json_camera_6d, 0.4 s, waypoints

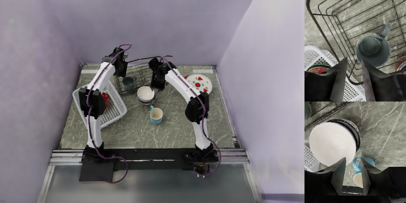R 20 -78 973, -14 18 97, 97 20 10, 32. L -212 -179 1032, -1 -4 100, 99 17 2, 31. Camera 969, 1 -51 -86
{"right": {"position": [0.020, -0.078, 0.973], "rotation": [0.178, -0.962, 0.205, 0.974, 0.202, 0.100], "gripper": 0.032}, "left": {"position": [-0.212, -0.179, 1.032], "rotation": [0.166, -0.985, -0.040, 0.986, 0.166, 0.017], "gripper": 0.031}}

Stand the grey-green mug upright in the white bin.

{"right": {"position": [0.021, -0.077, 0.973], "rotation": [0.185, -0.960, 0.211, 0.973, 0.209, 0.100], "gripper": 0.032}, "left": {"position": [-0.208, -0.177, 1.052], "rotation": [0.164, -0.985, -0.043, 0.986, 0.162, 0.045], "gripper": 0.032}}
